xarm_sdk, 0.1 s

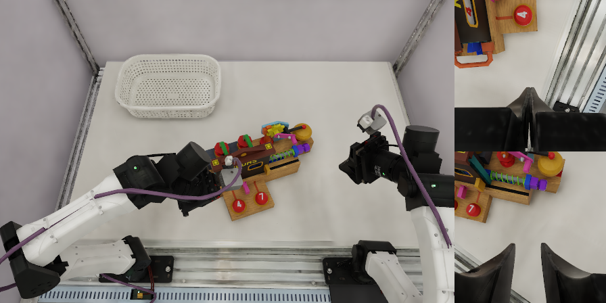R 213 -238 234, 67 48 -57, 55 -83 -6, 33. L 121 113 191, 19 -51 -84, -96 -28 -5, 0. Camera -182 46 958, 50 1 -86, 1 -100 -1
right.set_servo_cartesian([212.8, -238.1, 234.5, -174.3, -54.9, 28.8])
right.set_gripper_position(306)
left.set_servo_cartesian([121.0, 113.4, 191.5, -176.6, -32.5, -75.7])
left.set_gripper_position(0)

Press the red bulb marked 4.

right.set_servo_cartesian([212.6, -237.8, 234.4, -174.2, -54.9, 28.9])
right.set_gripper_position(305)
left.set_servo_cartesian([163.5, 156.6, 249.2, -180.9, -47.3, -56.3])
